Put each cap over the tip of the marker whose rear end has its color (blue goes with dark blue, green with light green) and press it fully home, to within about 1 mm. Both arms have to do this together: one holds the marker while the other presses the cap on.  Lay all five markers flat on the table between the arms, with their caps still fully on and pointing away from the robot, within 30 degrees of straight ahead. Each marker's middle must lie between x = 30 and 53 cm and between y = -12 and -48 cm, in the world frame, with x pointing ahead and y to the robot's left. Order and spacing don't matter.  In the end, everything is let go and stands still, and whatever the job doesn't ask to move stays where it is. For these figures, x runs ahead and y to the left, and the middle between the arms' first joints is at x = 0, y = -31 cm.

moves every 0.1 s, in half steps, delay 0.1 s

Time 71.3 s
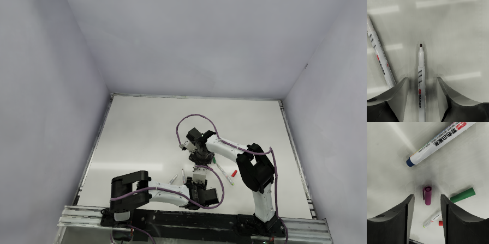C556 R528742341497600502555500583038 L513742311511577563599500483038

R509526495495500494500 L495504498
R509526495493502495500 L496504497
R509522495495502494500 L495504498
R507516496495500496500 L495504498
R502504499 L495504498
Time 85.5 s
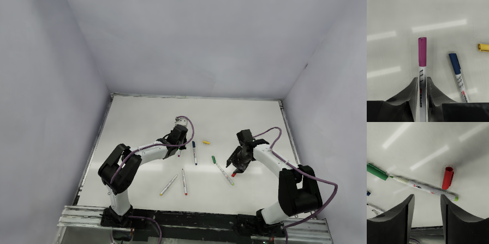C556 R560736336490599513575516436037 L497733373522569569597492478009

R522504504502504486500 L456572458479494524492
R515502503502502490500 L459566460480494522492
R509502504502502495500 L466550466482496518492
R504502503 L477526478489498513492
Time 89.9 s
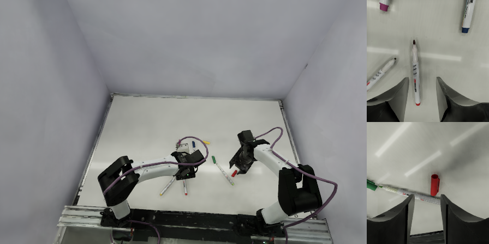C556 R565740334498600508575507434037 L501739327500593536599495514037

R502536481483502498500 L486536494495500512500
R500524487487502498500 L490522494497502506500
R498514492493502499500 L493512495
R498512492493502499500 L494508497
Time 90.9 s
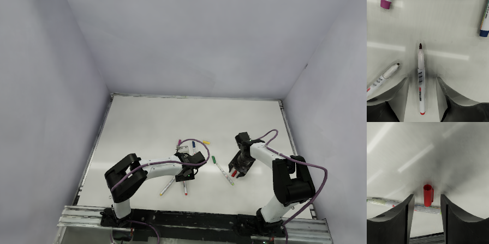C556 R565745332499600501575501434037 L499743326496594533599500514037

L496506497
hold
hold
hold
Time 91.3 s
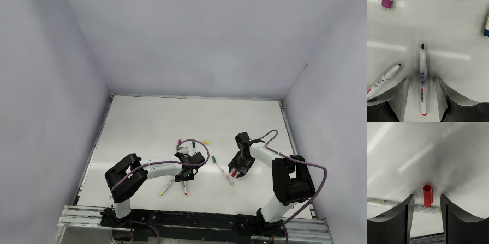C556 R565745332499600500574501433037 L499743326495594533599500513037

R499500498500500500463 L500502500500500500463
R501500497500498500463 L500502500500500500463
R500500500500498500476 L499502498498500501477
R500500500500498500488 L498502496498500501492
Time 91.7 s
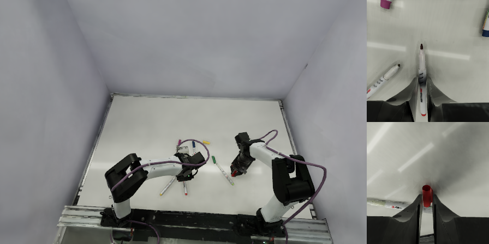C556 R565745332499600500574500433013 L499743326496594533599500513009

R500500500502498499488 L498502496498500501492
R500500500502498499488 L498502496498500501492
R498476510513498502490 L505476502503500494492
R495452521522498504490 L513450507509500486492
R494422532537492506490 L520418494508512476492
R495396539548484506490 L527388483505524466492
R489404544548458502490 L529382487489550461492
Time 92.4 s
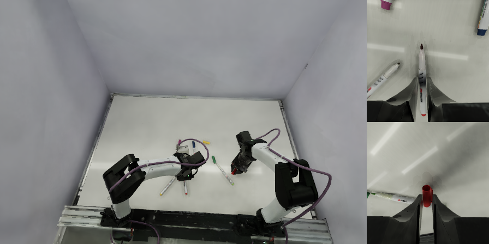C556 R564737335497599512575510434013 L500737327502593536599494510009

R485424549543436496490 L529394492472570463492
R470448556542410485490 L519424519459590460492
R462456569546394481490 L520434539456606451492
R456460579554384474490 L523446549461614437492
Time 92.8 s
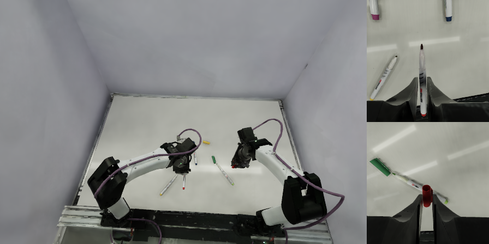C556 R561730339493596525590517459013 L500727331523595522597479489009

R452460586559380470490 L526454545465618428492
R450462591562380463490 L537462553476606423492
R447460593566382461490 L546462566484590418492
R446460596570386457490 L551460559494566431492
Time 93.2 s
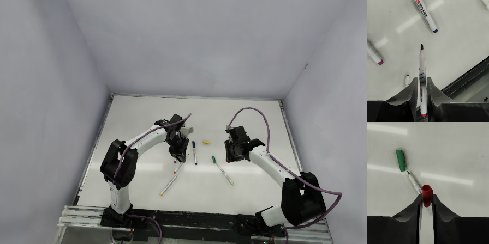C556 R554727346485591539598509518013 L500727345548587489577452457009

R447456597574388452490 L554458544498548445492
R445458594579392448490 L547452512501532459492
R443464586579396443490 L537448494500522469492
R442468580581400440490 L529454483497514477492
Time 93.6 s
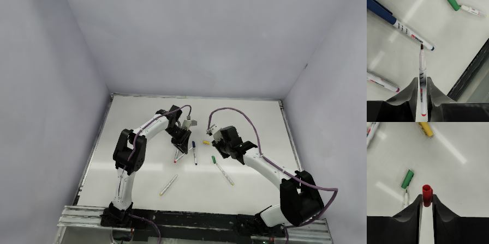C556 R544724356474580555568474569013 L504728355561576478555439444009

R439462579585404438490 L528456485496510479492
R436454576589408438490 L528458490499508480492
R430448573594412438490 L528458492500508482492
R427460556587418441490 L526464493499506485492
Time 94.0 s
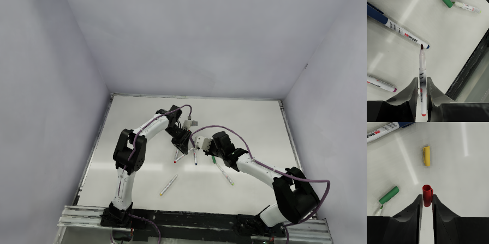C556 R535725363466569564518438576013 L505726355563574475552437443009

R426474540580426445490 L519472493498504488492
R431480520564440458490 L512484492498502492492
R436480506551454472490 L506492490
R454468508537472485490 L502496495
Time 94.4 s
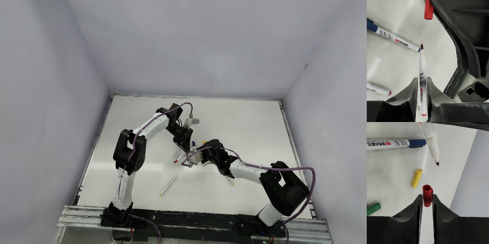C556 R526729364458562566476422558013 L507723354566570474547433442009

R472462512529486496490 L498498496
R490464516521496501490
R498470514517500502490 L496498497
R499476512513500504490 L496498497
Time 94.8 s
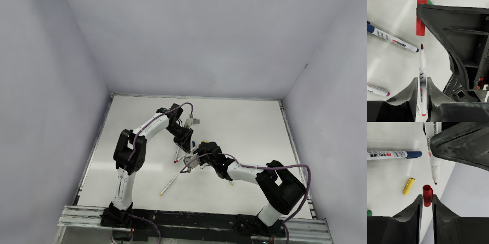C556 R523727364455559568470419550013 L507723354567570474547433442009

R498476510513500504490 L496500497
R500480509511500503490 L496498497
R499484507508502503490 L497496499
R500488504 L498496501
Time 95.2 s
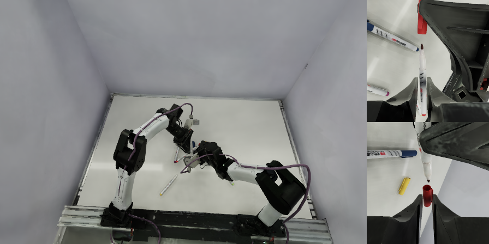C556 R523725365455555570470416546013 L507723353566570473547433443009

R501492502 L498496501
hold
hold
L499504503
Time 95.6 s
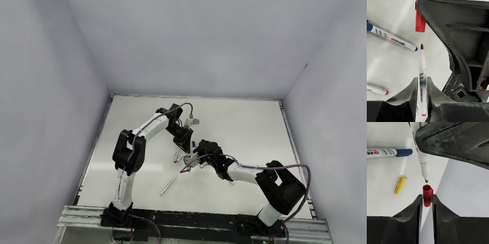C556 R523724366455554571471416545013 L507722353567570474547433442009

L499504503
L499504503
L499504503
L499504503
L499504503
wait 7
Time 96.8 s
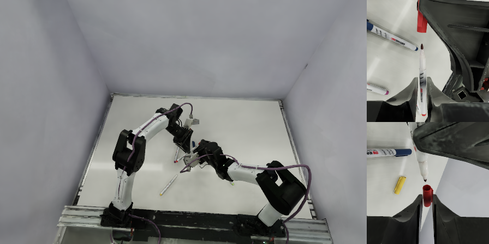C556 R523724366455554571471416545013 L507722353566570474547433442009

hold
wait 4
R491500496500496500490
R484500490
R477500485500492500490
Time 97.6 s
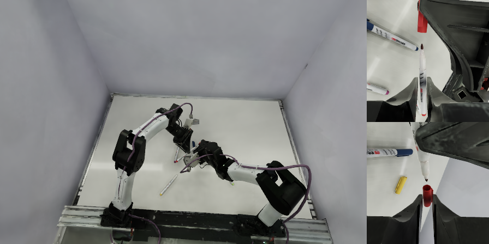C556 R522724365455554571471416545013 L507722353566570474547434442009

R476500483500492500490
R473500483498492501490
R471500479500490500490
R468500478500490500490
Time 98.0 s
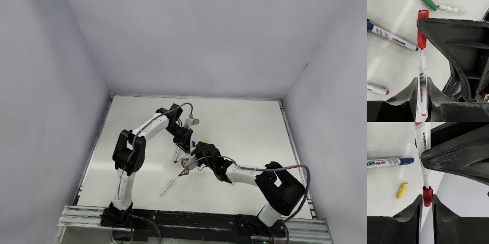C556 R518724362452554569469416544013 L507722353566570474548434442009

R467498476500490500490
R474502480498490501490
R478500484498492501490 L502500504
R477500487499490503490 L507500510504500495492
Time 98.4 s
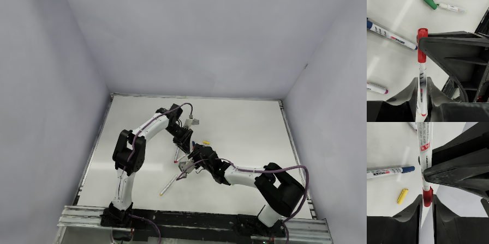C556 R515724359449554567467416543013 L507722353566570473548433443009

R473500483497488504490 L509498513506502495492
R468500481497486506490 L515496519510502493492
R463500476497484506490 L516496523513502491492
R463500476497484506490 L517494525513502491492
